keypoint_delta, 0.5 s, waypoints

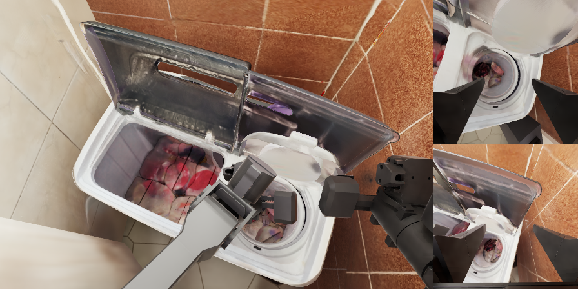R 255 420 140, 5 63 77, 100 0 -7, 86. L 105 589 137, 50 81 30, 87 -45 -20, 82. Camera 708, 0 90 43, 100 0 0

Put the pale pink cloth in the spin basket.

R500500500496500500505499500 L493491499501504494493502504
